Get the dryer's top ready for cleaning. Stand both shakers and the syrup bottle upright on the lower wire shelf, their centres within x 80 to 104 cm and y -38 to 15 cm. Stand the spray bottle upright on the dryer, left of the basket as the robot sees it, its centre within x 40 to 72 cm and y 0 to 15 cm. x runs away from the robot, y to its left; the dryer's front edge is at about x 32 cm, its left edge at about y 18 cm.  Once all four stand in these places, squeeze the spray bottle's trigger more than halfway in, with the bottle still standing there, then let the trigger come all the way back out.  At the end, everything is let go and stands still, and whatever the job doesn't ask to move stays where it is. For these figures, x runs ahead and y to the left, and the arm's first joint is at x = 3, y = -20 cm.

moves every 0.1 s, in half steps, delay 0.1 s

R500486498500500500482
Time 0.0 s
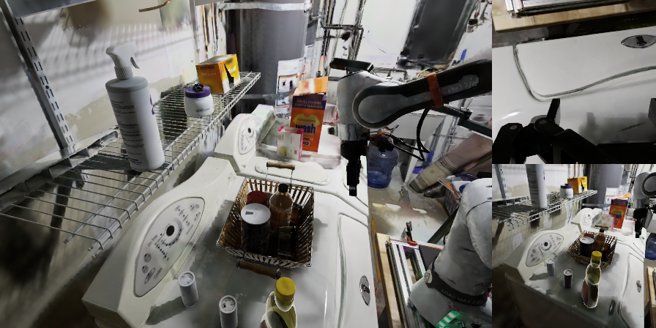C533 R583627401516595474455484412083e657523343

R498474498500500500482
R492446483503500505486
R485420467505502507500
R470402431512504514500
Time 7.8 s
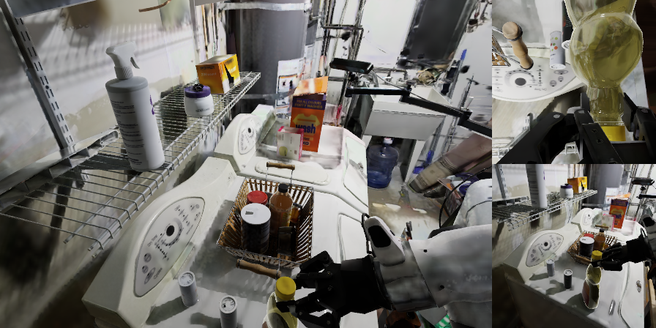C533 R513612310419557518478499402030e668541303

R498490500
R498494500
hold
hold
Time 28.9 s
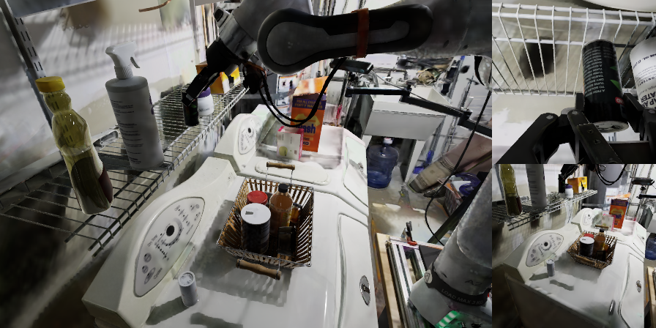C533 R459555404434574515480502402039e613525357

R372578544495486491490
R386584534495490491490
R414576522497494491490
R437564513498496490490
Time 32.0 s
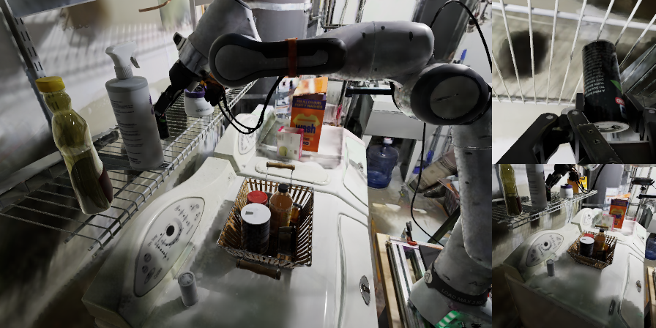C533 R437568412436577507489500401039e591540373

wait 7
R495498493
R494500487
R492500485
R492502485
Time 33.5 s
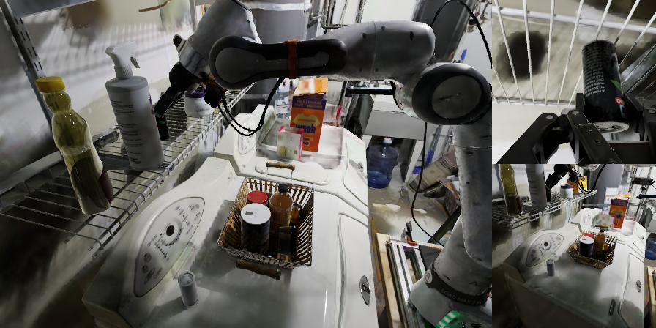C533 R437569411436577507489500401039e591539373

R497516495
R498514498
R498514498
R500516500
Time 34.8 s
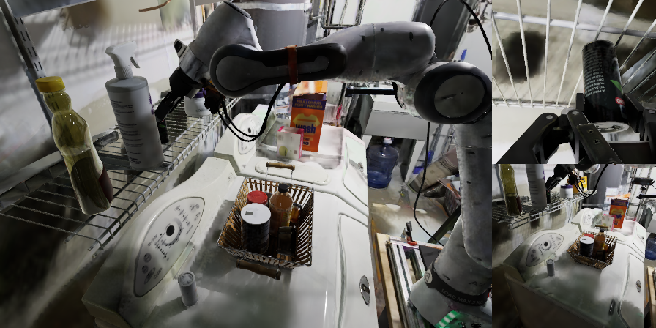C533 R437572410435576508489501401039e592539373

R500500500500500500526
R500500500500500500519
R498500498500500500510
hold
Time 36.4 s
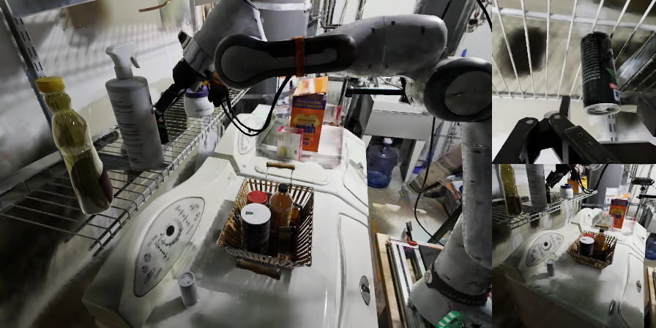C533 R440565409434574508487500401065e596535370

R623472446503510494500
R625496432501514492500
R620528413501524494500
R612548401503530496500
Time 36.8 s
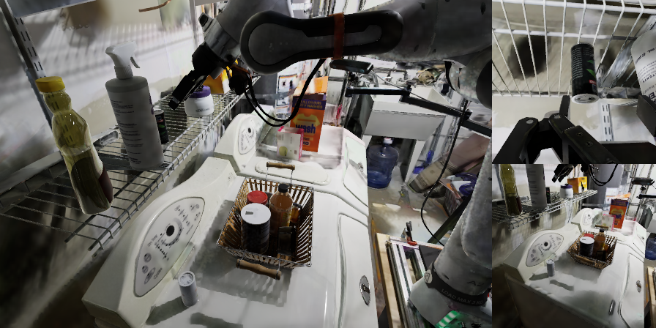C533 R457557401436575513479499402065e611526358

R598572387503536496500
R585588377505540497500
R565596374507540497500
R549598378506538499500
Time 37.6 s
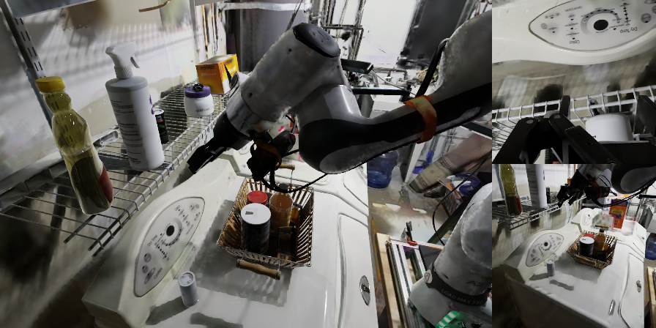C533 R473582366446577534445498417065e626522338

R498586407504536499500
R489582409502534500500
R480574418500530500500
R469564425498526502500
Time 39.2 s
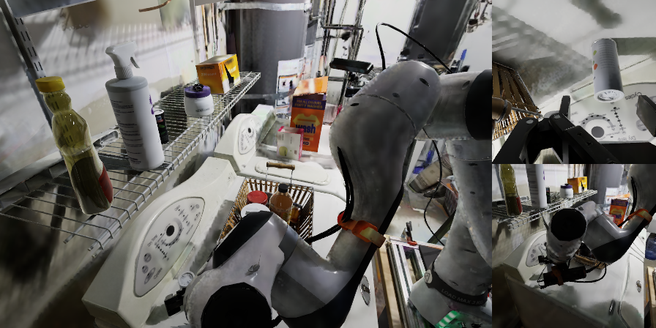C533 R472636329474577558410502457065e583540353

R472488496
R475488494
R477490494
R479490495
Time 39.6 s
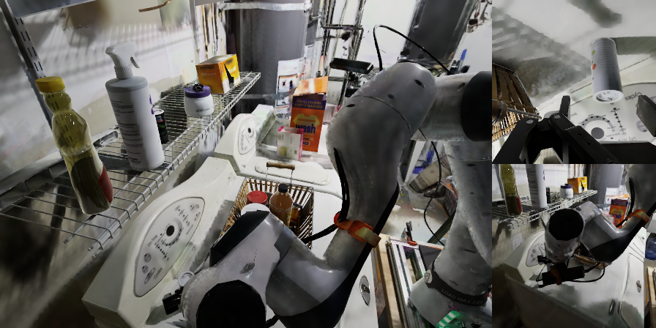C533 R470635330474577558409501457065e582541353

R481494495
R486498496
R492500497
hold
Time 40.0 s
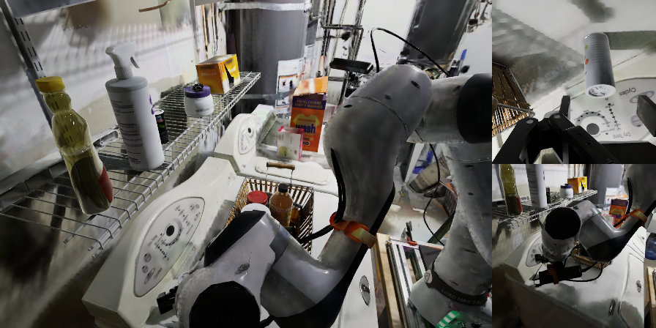C533 R468635329473577558409500458065e581542353

hold
hold
hold
hold
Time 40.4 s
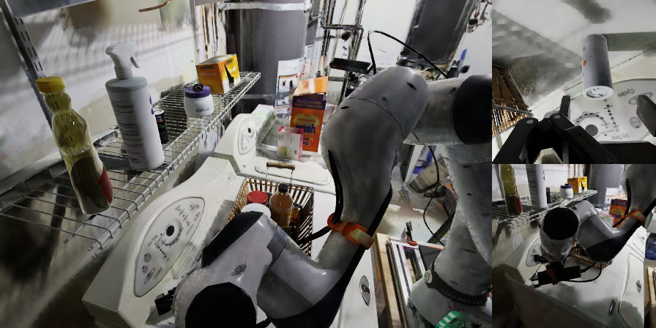C533 R468635329473577558409500458065e580543353

R502498502
R501500504
R501500504
R501500504
R502500502
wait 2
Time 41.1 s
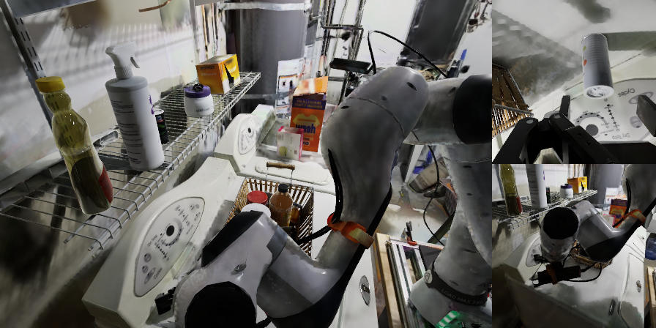C533 R468635329473577558409500458065e580543353

hold
R499508506
R496518514
R486540528
R476560541
R469574546
R467580546
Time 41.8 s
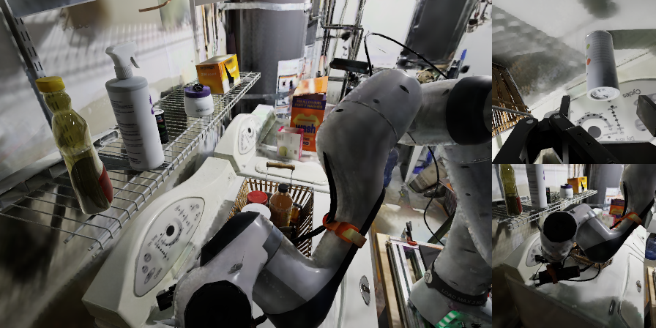C533 R466640335474576559409502458065e579545355

R471566532
R475548520
R479526505
R482512497497500506500
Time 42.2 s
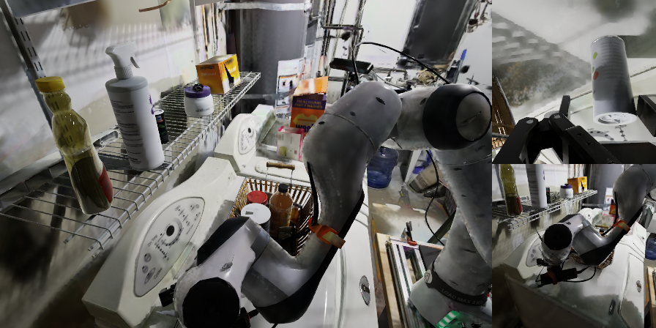C533 R464648340474576559410503457065e576548357

R485506494497502506500
R485506492497502506500
R487506492
R487506492
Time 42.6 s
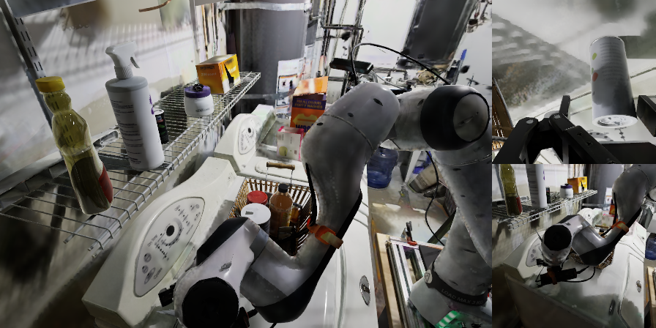C533 R463648340474577559410502457065e576548357

R489506494497502504460
R490506497498500502460
R494504497500500500460
R498502500500500500460
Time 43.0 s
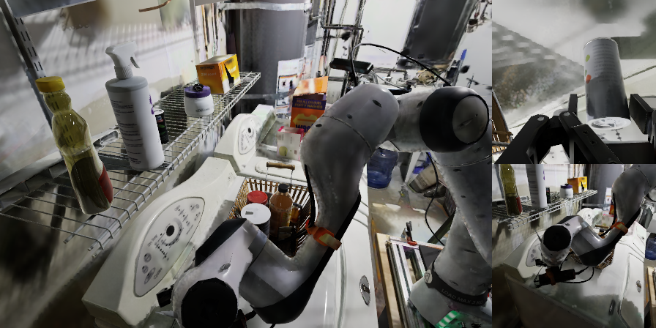C533 R462649339473577558409500458042e575549357

R500500500500500500460
R500500500500500500460
R500500500500500500460
R500500500500500500460
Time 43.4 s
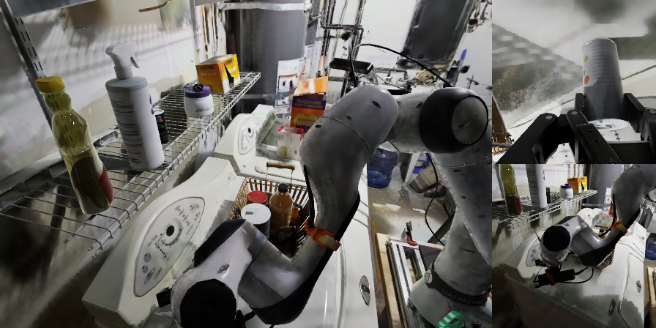C533 R462649339473577558409500458041e575549356

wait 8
R502490500
R502480500
R501450504
R505420509
R513380524500494498490
R523348538501490496490
R534328560501484496490
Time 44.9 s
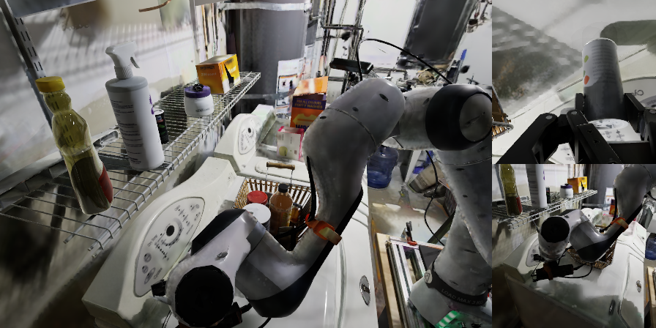C533 R460640341471576558410498457041e578546356

R543324575501480496490
R555332591503478494490
R564344599505476495490
R568354603505474495490
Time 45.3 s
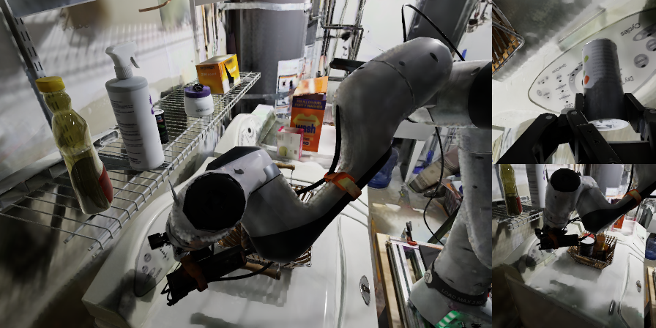C533 R460611353465577553414497449041e594534356

R569362605507472495490
R571368610507472495490
R568372613509472495490
R563378619509472495490
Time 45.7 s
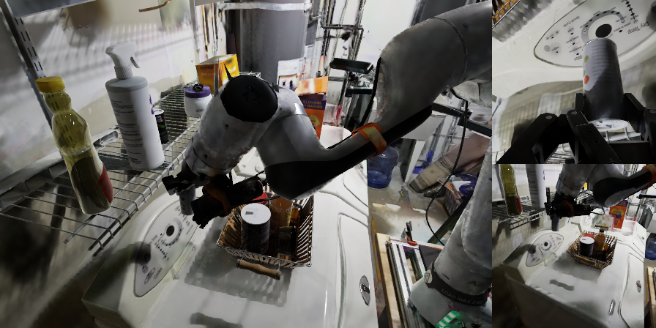C533 R463592367459578548421496438041e608526352

R559384622509470495490
R550392625507470495490
R542398628507468495490
R525412629505466497490
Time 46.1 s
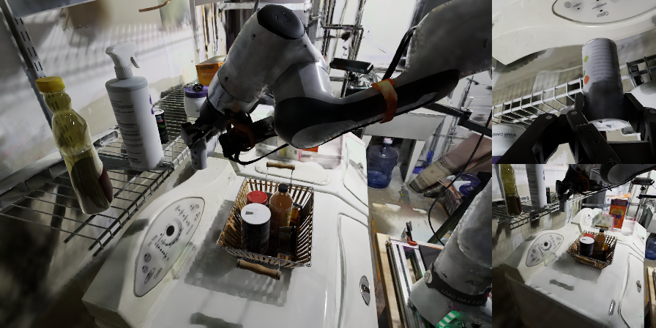C533 R469570389452576542432498426041e618522347

R507420628503466496490
R488442622503468496490
R469460615501468496490
R446486603498470498490
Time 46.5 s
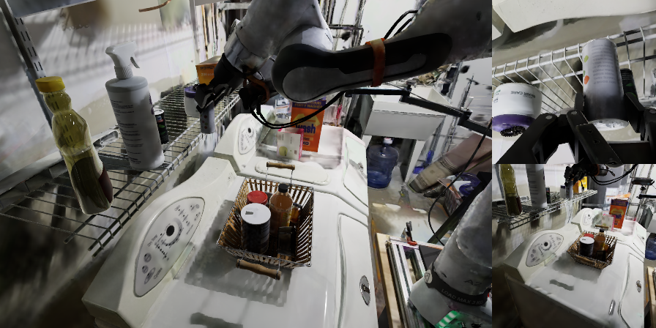C533 R471559408447576538442500419041e619523350

R433504597496470497490
R420524587496474497490
R413536580496476499490
R416542562496482499490
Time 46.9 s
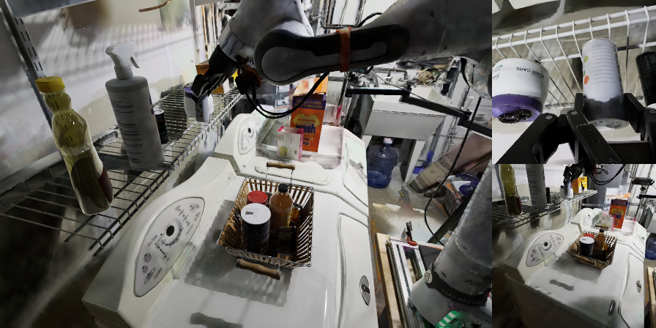C533 R462561425444576532452501412041e610527363

R420544549496486499490
R437532531498490500490
R451522517500492500490
R471506508502494500490
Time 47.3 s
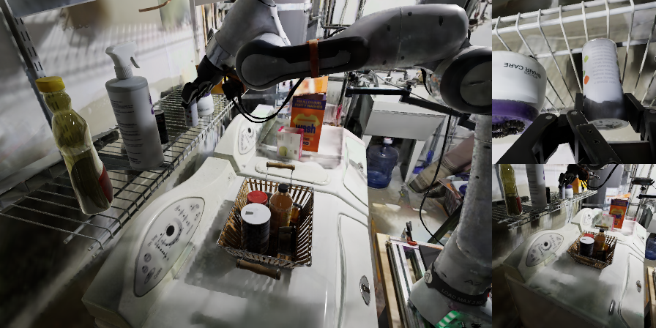C533 R454568431442577528456499410041e602532371

R483496504
R492490501
R496490499
R498494500
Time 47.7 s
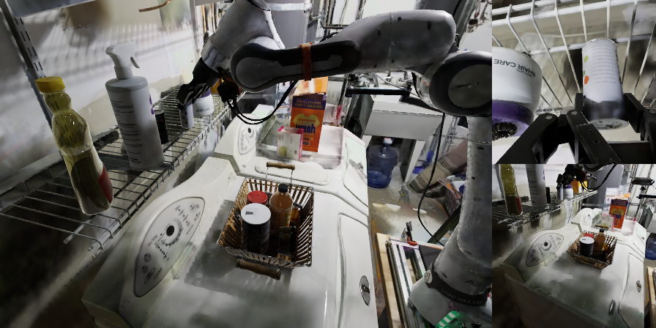C533 R451568432442577527456498410041e600534373

hold
hold
hold
hold
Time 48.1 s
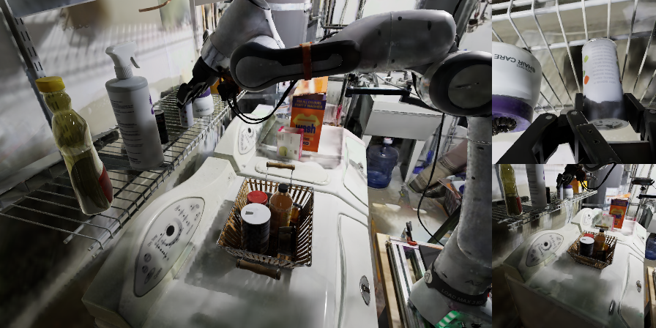C533 R451568432441576527457500410041e600534373

hold
hold
hold
hold
R502506498
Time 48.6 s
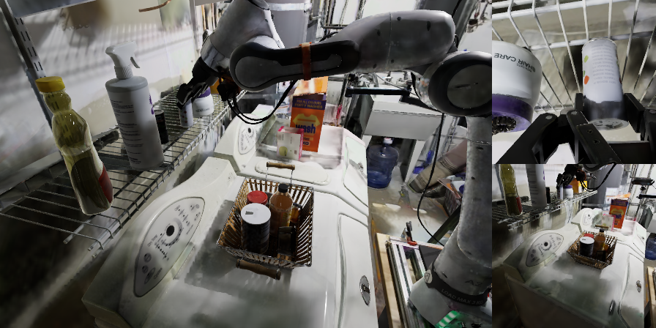C533 R451568432442576527458500409041e599534373

R502512498
R502514498
R502518498
R502522498
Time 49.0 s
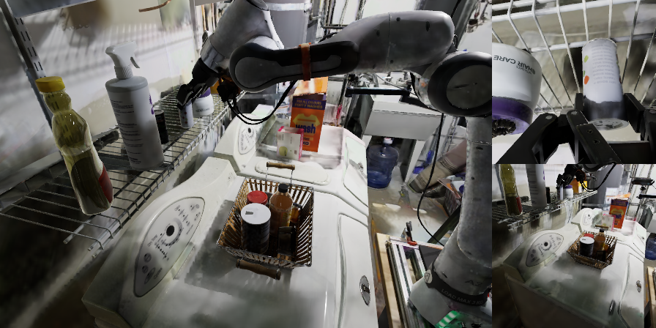C533 R451569432442577527458500409041e599535374

R502520498
R504522499
R504522499
R504520499
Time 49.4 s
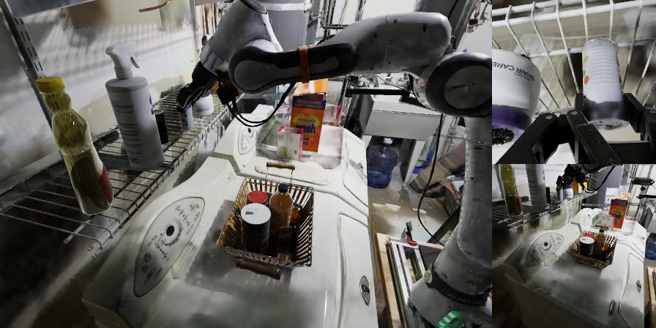C533 R451571432442577527458500409041e599535374

R504526499
R504530499
R500500500
hold
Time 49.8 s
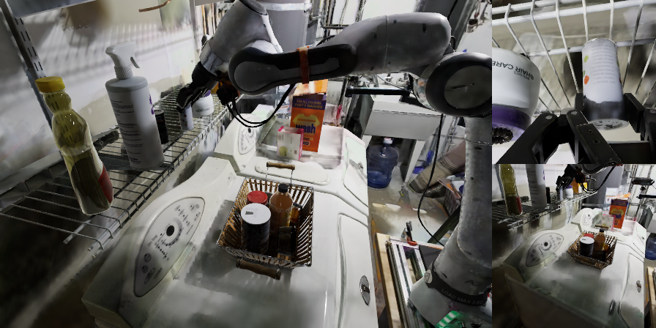C533 R450571432442577527458500409041e599535374

hold
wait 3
R502500500500500500525
R502500500500500500525
R502500500500500500525
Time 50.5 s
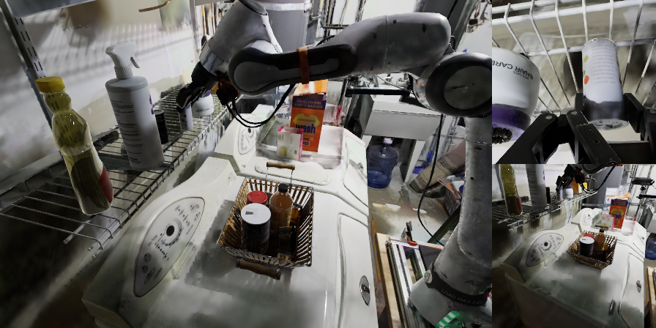C533 R450571432442577527458500409044e599535374

R500500500500500500518
R500500498500500500509
hold
hold
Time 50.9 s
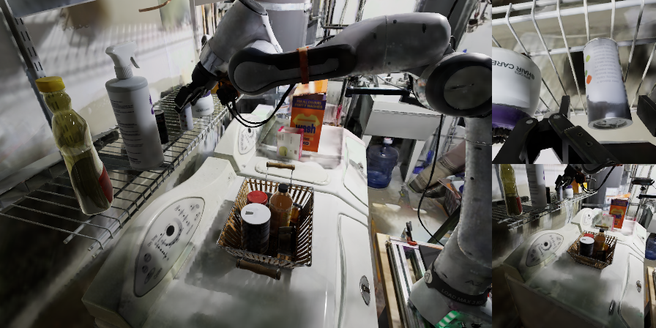C533 R450571433442577527458500409066e599535374

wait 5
R509490495
R517480492
R537450479
R560426464
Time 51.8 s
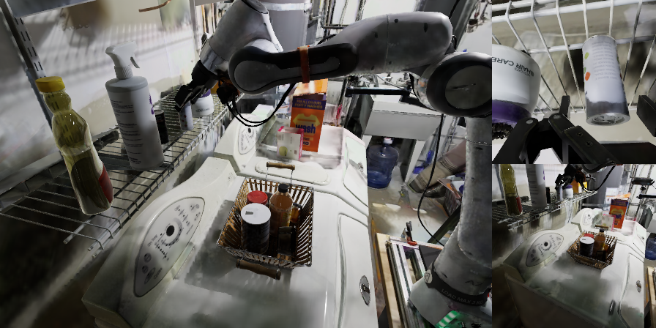C533 R450569432441576528458501409066e600534373

R580402439498504500500
R595390417500508500500
R592390386502512500500
R583396363502518502500
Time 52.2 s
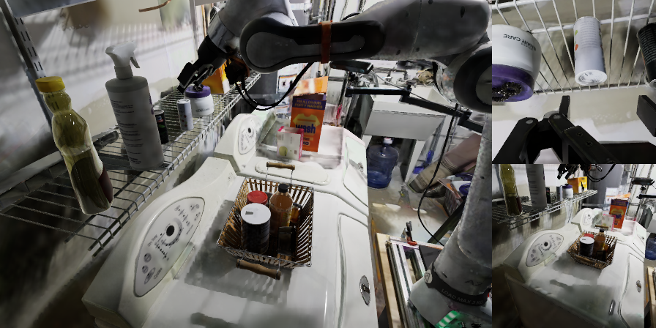C533 R459549423439573530456501410066e608528364

R562414341501524506500
R543426333503530507500
R519444331507534509500
R501454332511538510500
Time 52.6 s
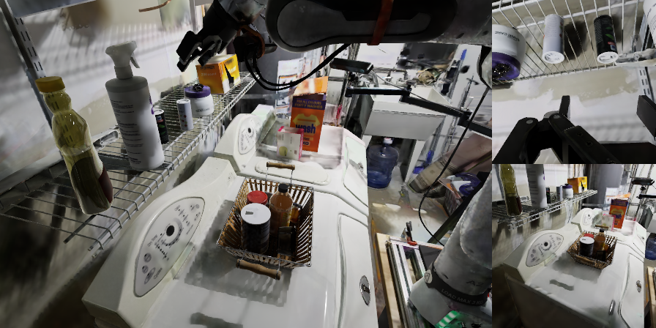C533 R464533401439570537447499415066e616523352

R481464341510538512500
R465466353510538514500
R449468379508534513500
R434472401506530513500
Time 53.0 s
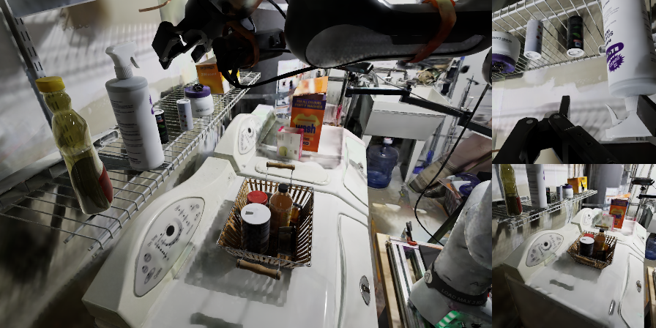C533 R464525371444561556431503428066e614524346

R422486438502524512500
R416498463499520510500
R417514500495516505500
R420520522493512503500
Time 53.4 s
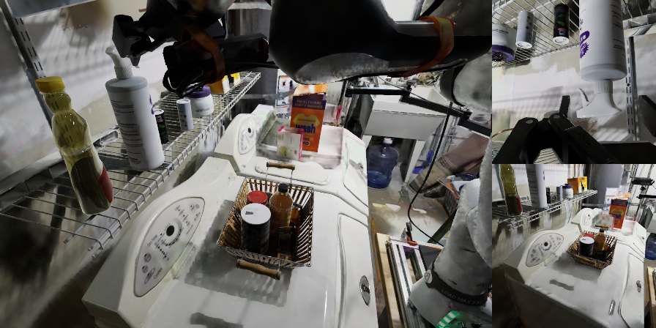C533 R456522361447554565424503435066e601529347

R432522534491508503500
R448520537494506501500
R468512526494504501500
R482506513
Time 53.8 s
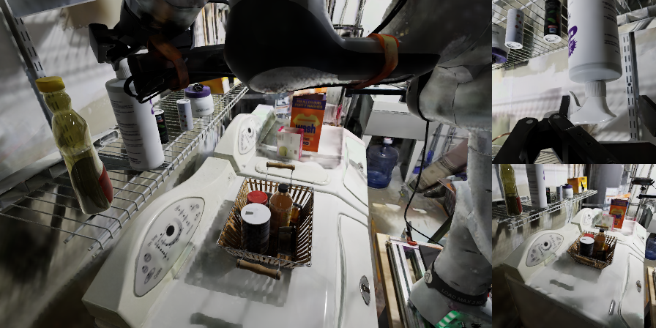C533 R448525366448555565422501438066e592533349

R489502504
R494500501
R493504503
R493506505
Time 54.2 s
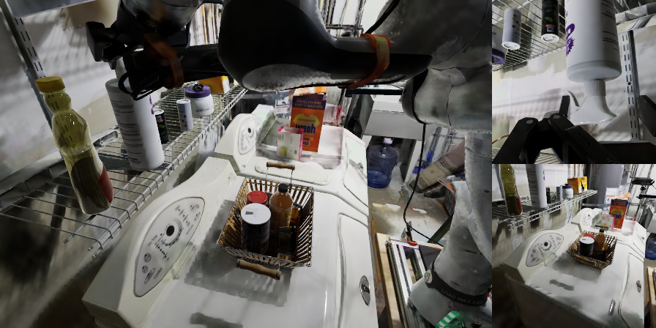C533 R448525366448555565422499438066e590534349

R493506505
R493506503
R498502502
R500500498
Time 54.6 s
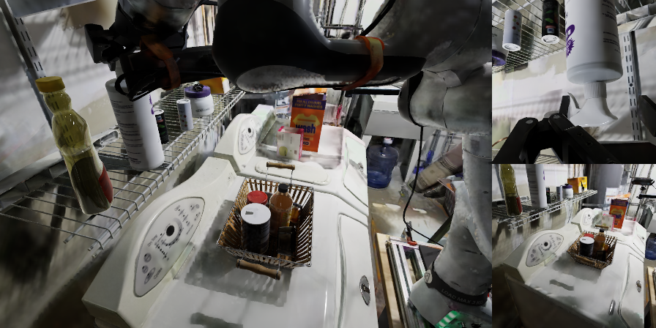C533 R446526367449556565421499438066e589535349

R502498498
R503498496
hold
hold
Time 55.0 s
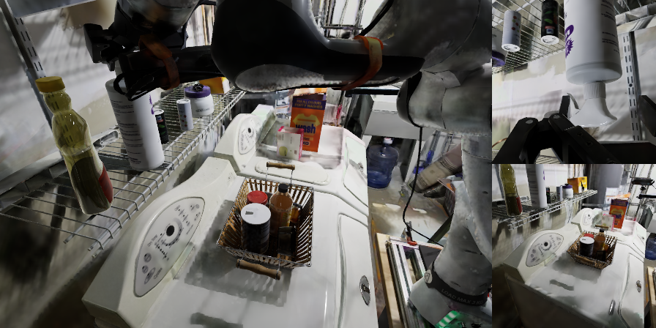C533 R447526366449556565421499438066e589536349

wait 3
R494504511
R487508520
R472516540
R457522558
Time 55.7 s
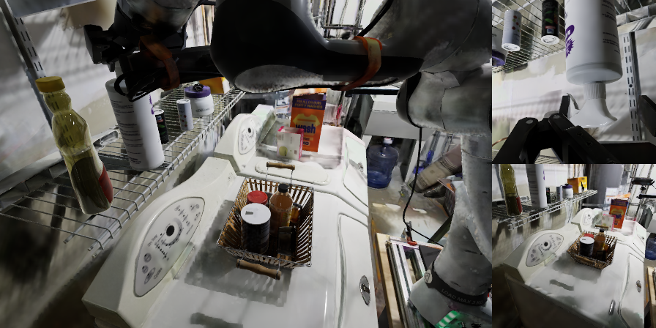C533 R446526367449556565421500438066e588536349

R446526567
R439526568
R446520553
R454512536
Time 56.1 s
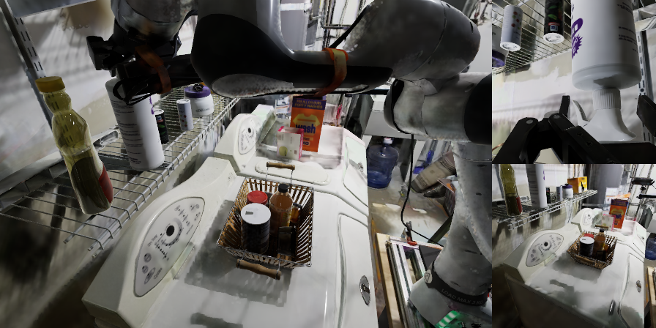C533 R441531377451557566420501440066e584540351

R469500516
R479492503
R484488496
R487488494
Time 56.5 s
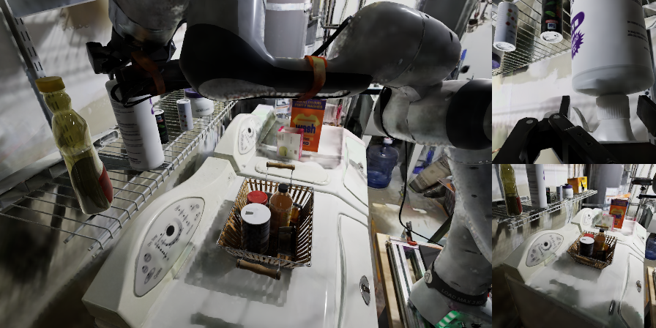C533 R438532381451557565421501439066e580543352

R487492494
R488496498
R492498501502500500460
R496500501502500500460
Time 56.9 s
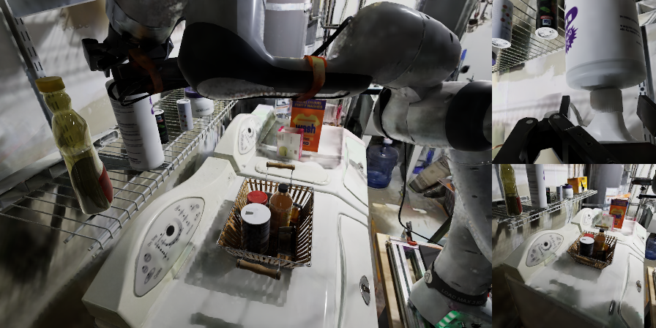C533 R437531380449556565421500438062e580543352

R498500502500500500460
R500500500500500500460
R502498502500500500460
R502500500500500500467
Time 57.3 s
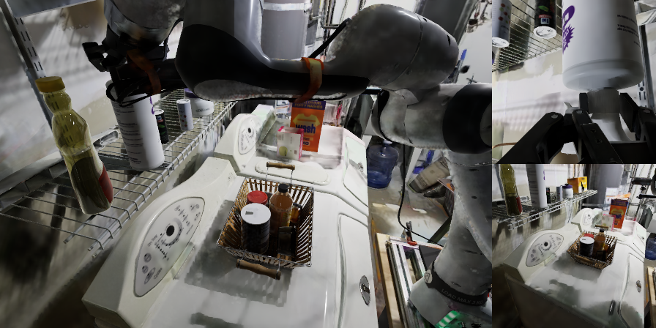C533 R436532380449556565421500438032e579544351

R502500500500500500467
R502500500500500500467
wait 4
R502490500
R502482500
R502482500
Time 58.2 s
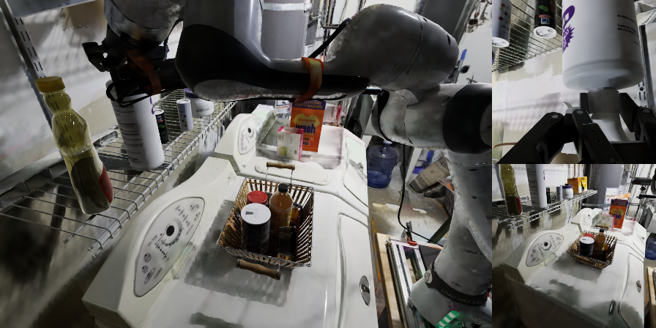C533 R436532380449556565421500438032e579544351

R502482500
R504482501
R506482501
R506482499
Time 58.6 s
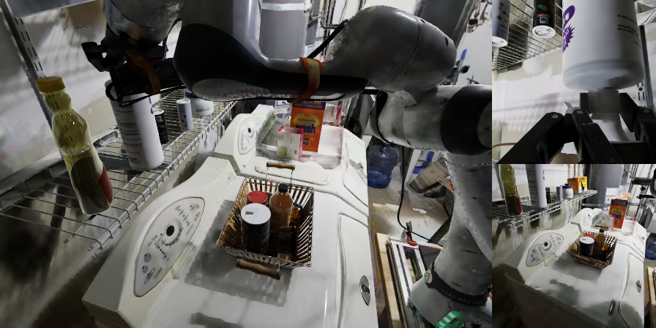C533 R435532380449556565422500438032e578545351

R506482499
R506484499
R504488501
R502492502
